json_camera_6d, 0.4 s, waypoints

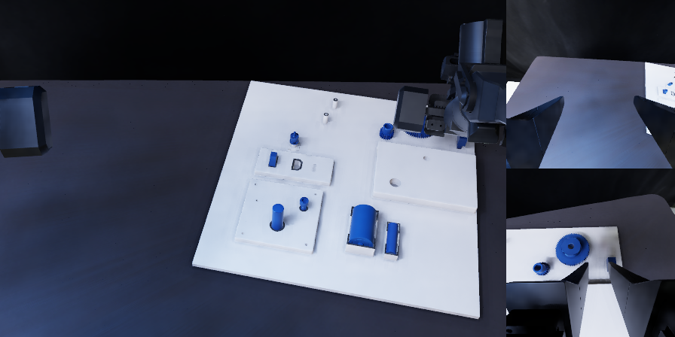R 305 -67 920, 14 5 99, 98 17 -14, 24. L -284 -50 610, -7 -18 98, 100 -6 6, 86. Camera 723, 0 -65 -76
{"right": {"position": [0.305, -0.067, 0.920], "rotation": [0.172, -0.985, 0.021, 0.975, 0.167, -0.144], "gripper": 0.024}, "left": {"position": [-0.284, -0.050, 0.610], "rotation": [-0.051, -0.982, -0.183, 0.996, -0.064, 0.064], "gripper": 0.086}}

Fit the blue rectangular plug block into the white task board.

{"right": {"position": [0.332, -0.064, 0.930], "rotation": [0.163, -0.986, 0.016, 0.977, 0.159, -0.143], "gripper": 0.025}, "left": {"position": [-0.284, -0.050, 0.609], "rotation": [-0.050, -0.982, -0.184, 0.996, -0.063, 0.065], "gripper": 0.086}}
